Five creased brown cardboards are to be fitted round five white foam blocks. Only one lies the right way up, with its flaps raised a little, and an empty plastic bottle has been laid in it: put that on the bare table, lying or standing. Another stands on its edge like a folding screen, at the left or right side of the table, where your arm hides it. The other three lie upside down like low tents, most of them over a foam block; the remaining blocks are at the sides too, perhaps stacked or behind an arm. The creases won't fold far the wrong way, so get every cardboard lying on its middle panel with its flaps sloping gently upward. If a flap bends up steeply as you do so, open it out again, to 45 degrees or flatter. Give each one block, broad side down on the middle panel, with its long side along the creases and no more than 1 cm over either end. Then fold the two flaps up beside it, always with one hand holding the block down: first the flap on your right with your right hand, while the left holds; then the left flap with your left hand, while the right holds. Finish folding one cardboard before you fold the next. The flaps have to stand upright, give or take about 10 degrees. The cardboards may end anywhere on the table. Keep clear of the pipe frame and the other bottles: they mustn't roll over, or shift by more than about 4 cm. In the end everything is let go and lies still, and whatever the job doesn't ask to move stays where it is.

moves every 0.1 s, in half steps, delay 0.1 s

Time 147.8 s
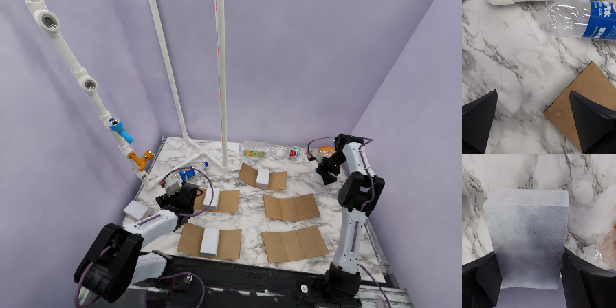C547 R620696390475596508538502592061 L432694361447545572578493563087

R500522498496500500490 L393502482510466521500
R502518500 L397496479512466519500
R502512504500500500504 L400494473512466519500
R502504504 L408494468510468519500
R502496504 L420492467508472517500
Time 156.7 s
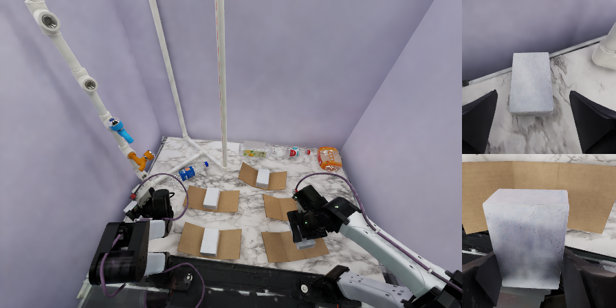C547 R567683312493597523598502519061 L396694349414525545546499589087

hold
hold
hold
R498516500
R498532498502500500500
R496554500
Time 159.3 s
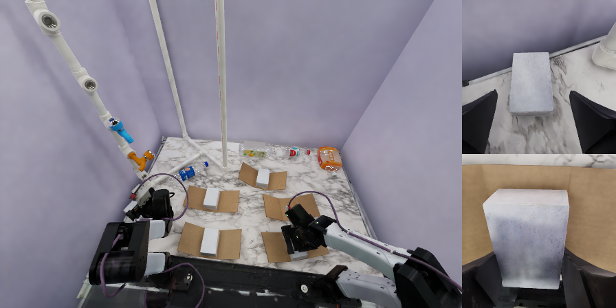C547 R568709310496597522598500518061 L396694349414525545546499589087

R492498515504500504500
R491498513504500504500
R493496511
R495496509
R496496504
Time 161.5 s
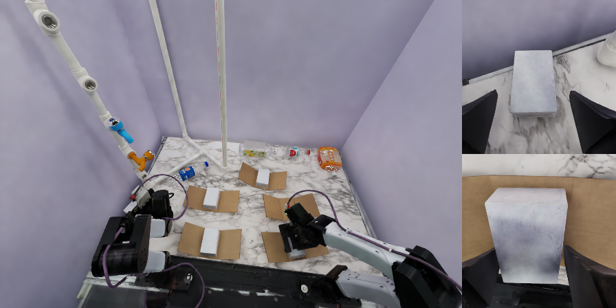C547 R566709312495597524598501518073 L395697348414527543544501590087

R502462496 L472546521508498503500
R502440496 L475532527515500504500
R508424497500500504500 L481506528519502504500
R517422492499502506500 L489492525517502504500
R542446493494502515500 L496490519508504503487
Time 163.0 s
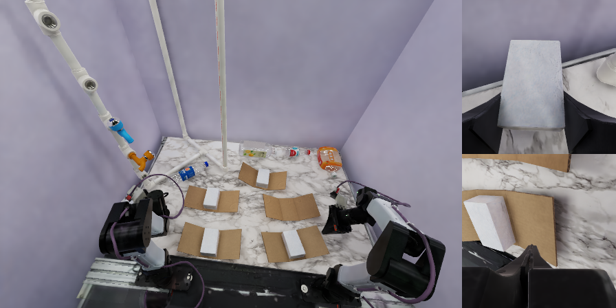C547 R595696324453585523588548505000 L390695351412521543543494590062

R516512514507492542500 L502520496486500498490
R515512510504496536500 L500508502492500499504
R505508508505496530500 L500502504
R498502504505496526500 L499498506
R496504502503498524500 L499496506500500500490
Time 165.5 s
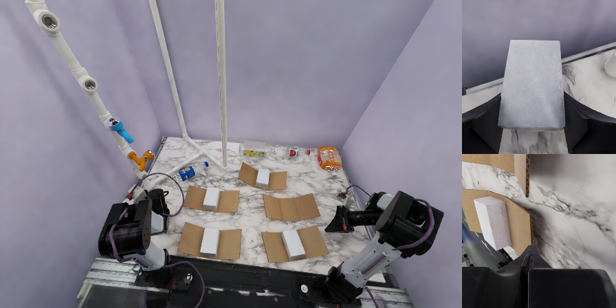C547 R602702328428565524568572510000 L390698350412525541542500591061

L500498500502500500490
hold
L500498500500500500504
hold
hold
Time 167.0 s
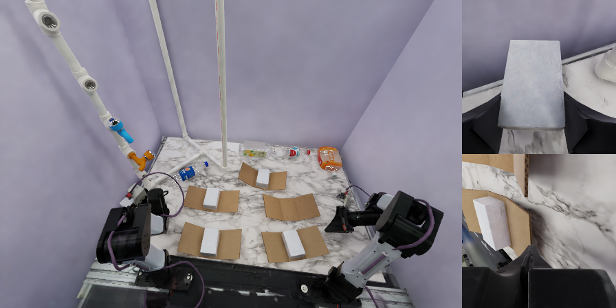C547 R602702328428565524569572510000 L392693352414523546546495588061

L593498488484534502500
L592518478478528500490
L587524470476522503490
L583526469478516504504
L555524468482506504500
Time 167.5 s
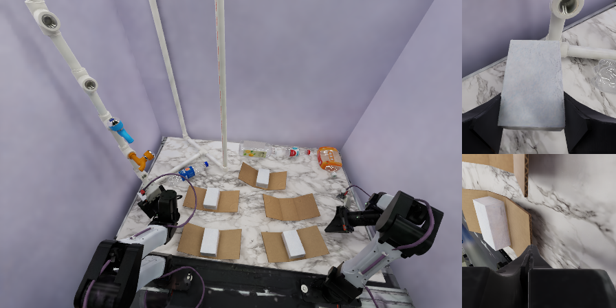C547 R602702328428565524569572510000 L412687356429522567567493573061

L551518472485502506500
L554508478491502505490
L573496486494506505490
L555494488496502504504
L549498485497498506500
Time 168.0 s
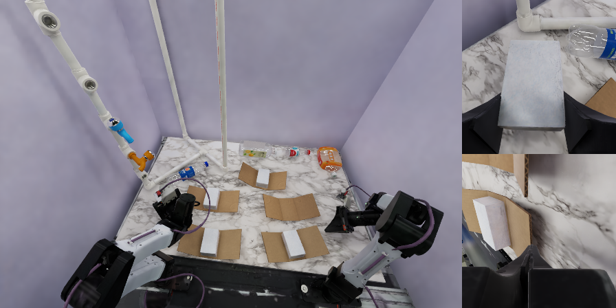C547 R602702328428565524569572510000 L428688355438526574576496565061

L550500482497498508500
L567500485497502510500
L547496487499500510500
L541494485499498510490
L540494483501498512504
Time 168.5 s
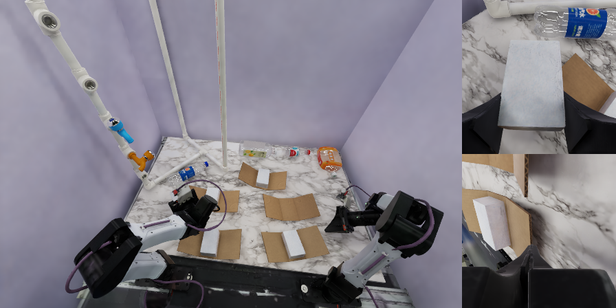C547 R602702328428565524569572510000 L443689355444528578581496559061

L561490487501504512500
L545490487503502512500
L537488486503502512490
L541486487504502514490
L561486491504508516504
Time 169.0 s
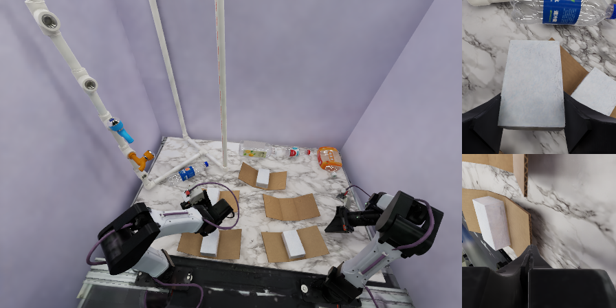C547 R602702328428565524569572510000 L457690355448529581583495555061

L547484493504506516500
L544484493506506515500
L544482493506506515500
L564482495506510517500
L550482496506508517500
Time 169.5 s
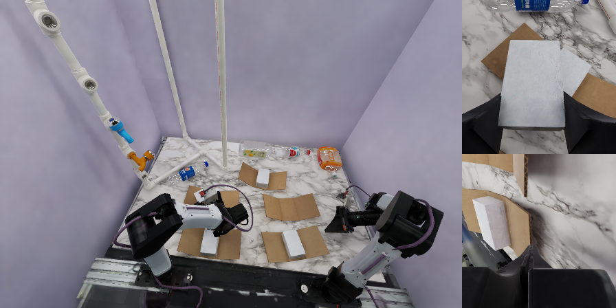C547 R602702328428565524569572510000 L472690355454530583586494550061

L548480497506510517500
L548480497506510517500
L566480499506512517500
L552482498506512517500
L550484498506512519500
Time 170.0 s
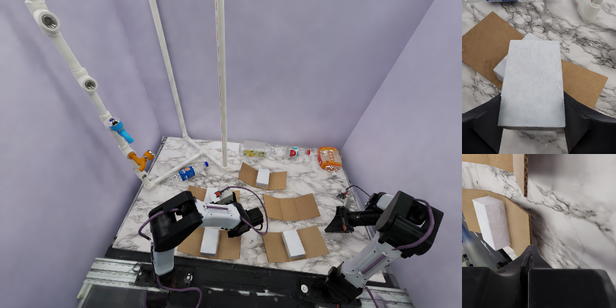C547 R602702328428565524569572510000 L488690355459530586589492544061

L550482498506512519500
L570482500506514519500
L556482500506512519500
L552482498506512519500
L552482498506512521500
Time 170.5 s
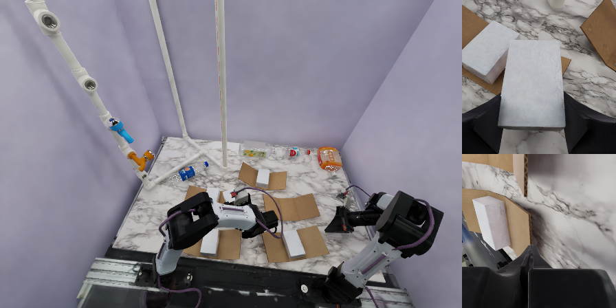C547 R602702328428565524569572510000 L502691355465530589592492538061

L568482500506514521500
L554484498506514521500
L552486498507514523500
L552484498507514523500
L575484502508516521500
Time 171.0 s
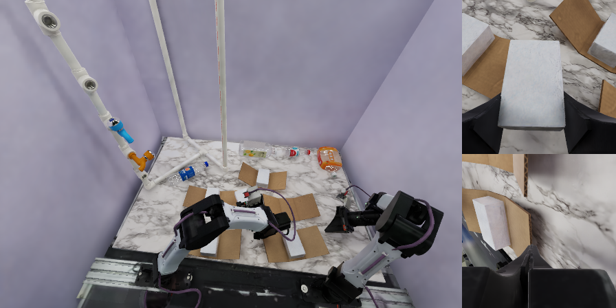C547 R602702328428565524569572510000 L516691356471530591594491533061

L556484500508514521500
L558484500508516521500
L561484501508514521500
L579484503508516519500
L564486501510514517500
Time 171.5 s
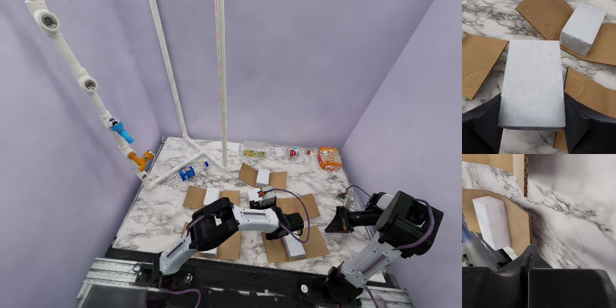C547 R602702328428565524569572510000 L531691356478529593597493525061

L562488497510514517500
L562488499510514519500
L581484503510516515500
L563486501510512515500
L562486499508512517500
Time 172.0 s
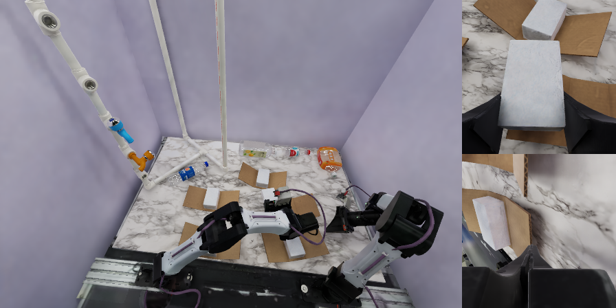C547 R602702328428565524569572510000 L546690357486528595598493516061

L564488499508512517500
L568490498508514515500
L558494496508512515500
L536496494506510515500
L532494494506508513500
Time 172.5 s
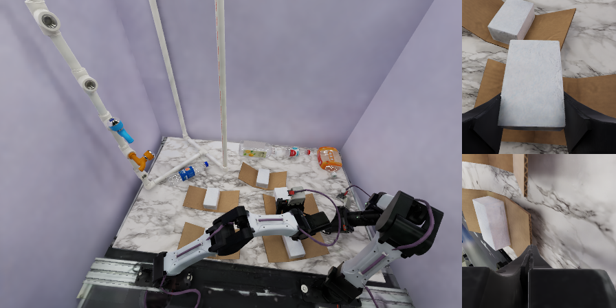C547 R602702328428565524569572510000 L560690357493527596599494509061

L526496495506506513500
L530496495505506511500
L525498491503506512500
L519502490503506512500
L517500490503506512500
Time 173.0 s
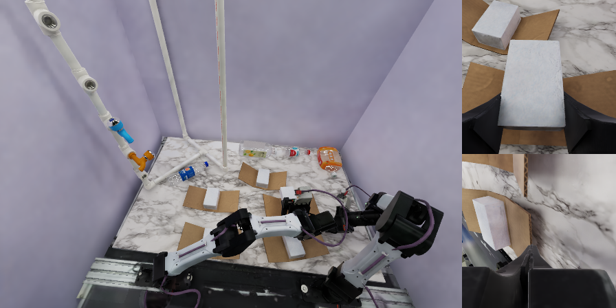C547 R602702328428565524569572510000 L566689358496525597600495505061

L517500492503504510500
L519502492501504510500
L517502490501504510500
L505506487502504514500
L494508487500504516500
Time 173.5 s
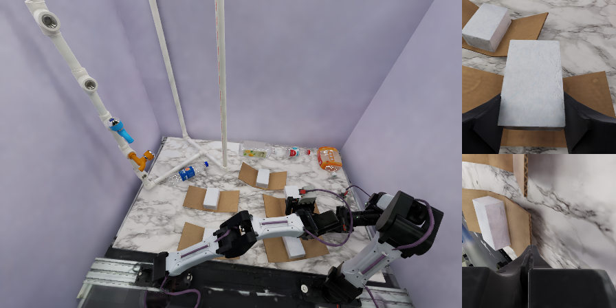C547 R602702328428565524569572510000 L570688358498524597600493504061

L492510487500502516500
L493510489500502514500
L493510489499502512500
L493508491499502512500
L493508493501500510500
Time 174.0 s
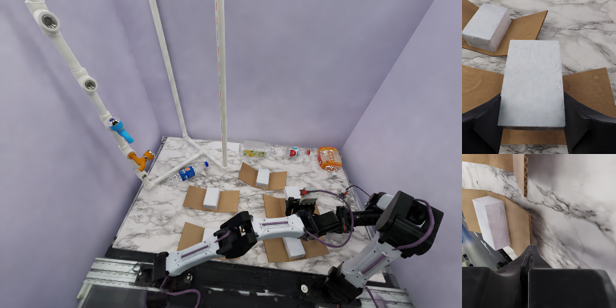C547 R602702328428565524569572510000 L570688358499524597600496503061

L494506497501500508500
L494504501
L496500502
L498496502
L498496504
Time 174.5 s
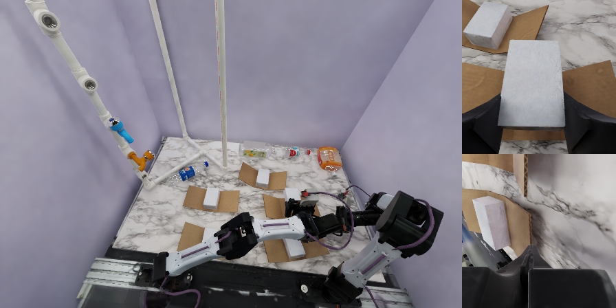C547 R602702328428565524569572510000 L570689356498525597600500502061

L498496504
L498496502
L498496502
L498496502
L498498502
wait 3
L502514500
L504528498500496498500
L506548497
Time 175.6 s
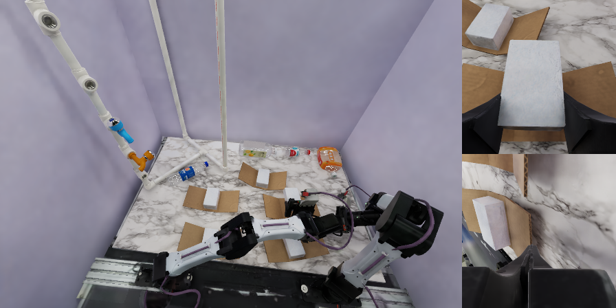C547 R602702328428565524569572510000 L569689357498524597600501502061

L508562497
L504556496
L506540495
L508528495
L509526495501500494500
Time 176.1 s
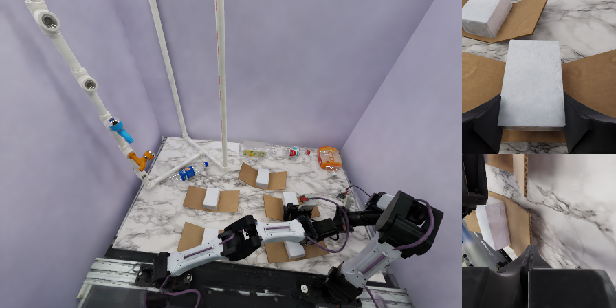C547 R602702328428565524569572510000 L569699357496524597600503504061

L509528495
L508532495
L506532495
L505528493
L503528494
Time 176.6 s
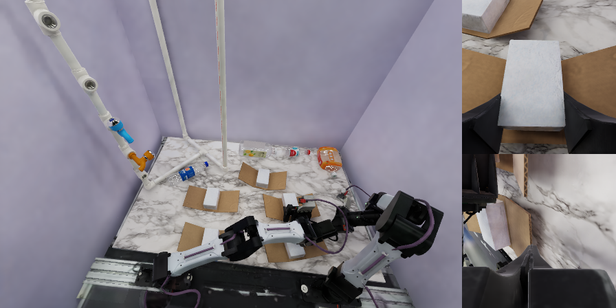C547 R602702328428565524569572510000 L570702357496524597600501504061

L503530494
L501526494
L501522494
L501518494
L501516494
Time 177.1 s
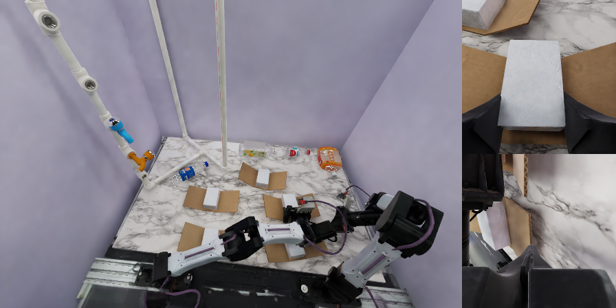C547 R602702328428565524569572510000 L570704357496524597600501504061

L501516494
L501516494
L501514494
L502510496
L500504498
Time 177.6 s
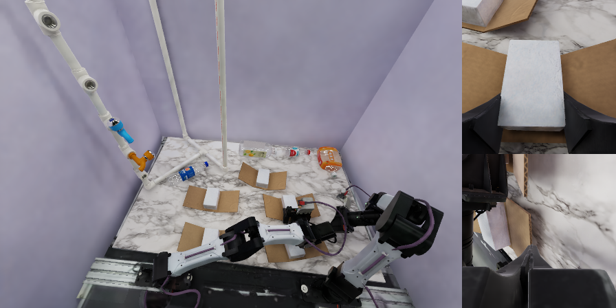C547 R602702328428565524569572510000 L571705356496524597600500504061

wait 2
L500496502
L500494502
L500494500
L500494500
L500494500
L500496500
L500496500
L500494500
L500496500
L500496500
L500496500
L500496500
L500496500
L500496500
L498494500500500500514
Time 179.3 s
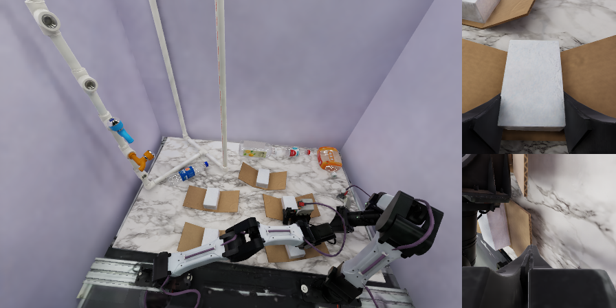C547 R602702328428565524569572510000 L571706356496524597600500504061

L496494500500500500507
L496488500500500500515
L496482500500500498507
L500452502501500492507
L504428502501500488500
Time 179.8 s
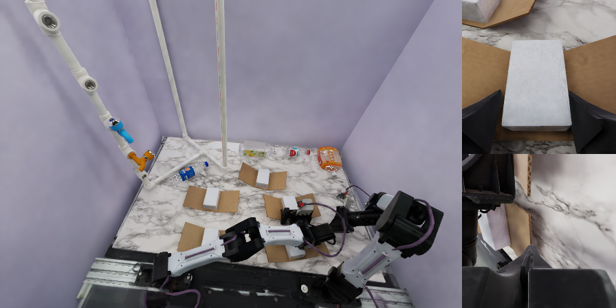C547 R602702328428565524569572510000 L570707356496524597600501504077

L508404497500500480500
L511386493497502472500
L507398471486504465496
L502420449476506462500
L496454424462510462469
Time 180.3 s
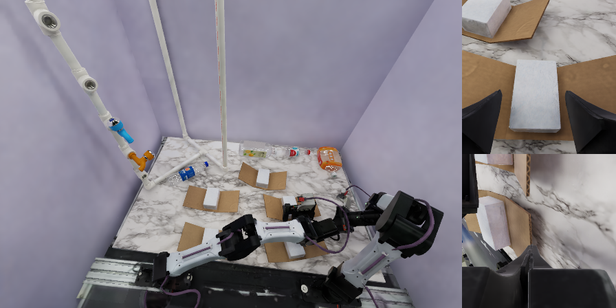C547 R602702328428565524569572510000 L570694355497524597599491505075

L494480408454514463472
L489496401447514462460
L491494400445514460471
L495494402445512456460
L499498401445514456476
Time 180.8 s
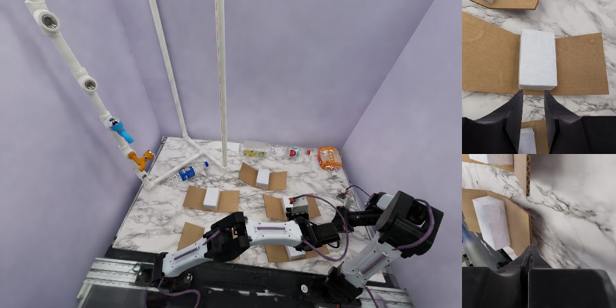C547 R602702328428565524569572510000 L566689341509545589596473504018

L503512405449512457489
L511520414453512459500
L518522426460510462500
L522514443466510468500
L525508453473508471500
